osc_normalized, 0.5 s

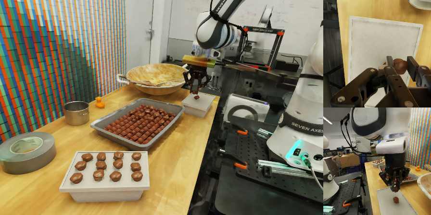R 408 -165 112, 0 0 -100, 100 9 0, 23. Camera 213 680 414, 35 -83 -43, -90 -43 9

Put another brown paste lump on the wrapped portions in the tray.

[0.004, 0.004, -0.001, 0.000, 0.000, 0.000, 0.46]
